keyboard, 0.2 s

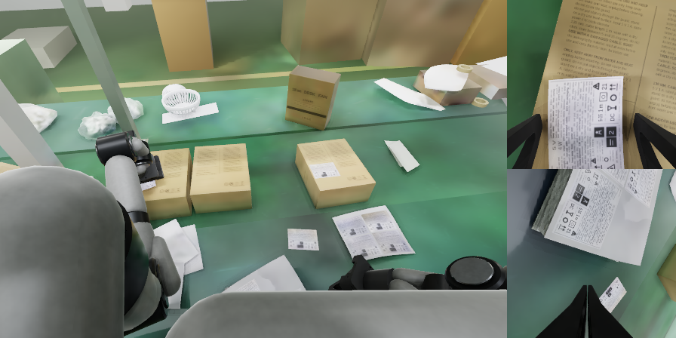R 159 541 183, -55 80 24, -63 -58 51, 1. L -328 538 497, -19 85 48, 93 0 37, 76. Base. Camera 640, -1 71 70, 100 1 0

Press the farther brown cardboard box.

R> a5 r3 w27 k4 e6 j1 z19 L> r2 s1
